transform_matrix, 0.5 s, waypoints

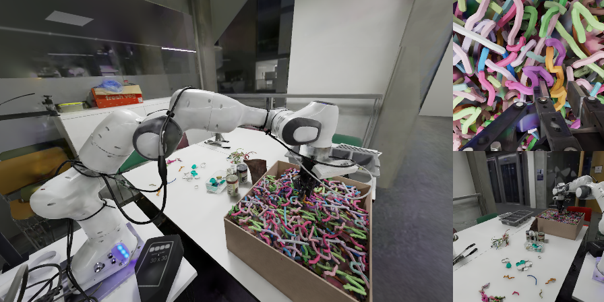R 550 -526 215, -4 2 -100, -84 55 4, 25. Camera 6 -647 641, 66 63 -41, 66 -74 -7
matrix: -0.548 -0.836 -0.036 0.550 -0.836 0.548 0.024 -0.526 0.000 0.043 -0.999 0.215; gripper: 0.025

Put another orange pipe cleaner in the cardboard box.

matrix: -0.556 -0.831 -0.007 0.558 -0.831 0.556 -0.001 -0.536 0.004 0.005 -1.000 0.225; gripper: 0.033
